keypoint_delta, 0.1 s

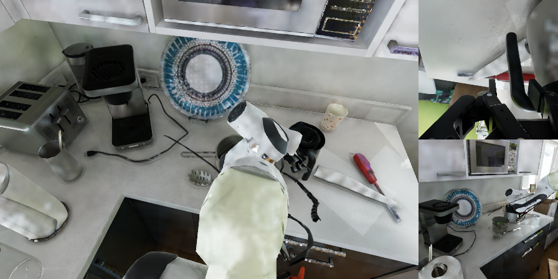R 318 641 421, 72 69 -3, -4 7 100, 43. Camera 798, 0 77 64, 100 0 0

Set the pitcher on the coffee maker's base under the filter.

R500505504501500500498500509
